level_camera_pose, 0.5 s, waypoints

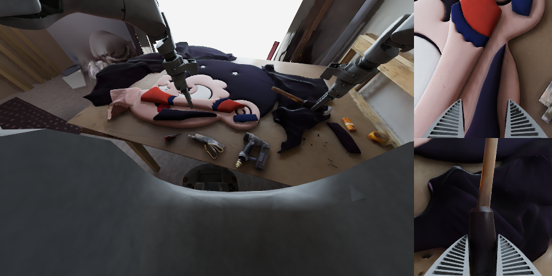R 599 423 534, 8 97 24, 70 -23 68, 45. L -97 433 580, 22 97 6, 25 0 -97, 73. Base. Head 0 54. Camera 557, 0 80 60, 100 0 0
R650606383508597524570477568045 L476608395522597506525500403073 B500500500 E500500

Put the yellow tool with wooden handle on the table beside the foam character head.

R650606383508597524570478568000 L476608395522597505524500403074 B501525513
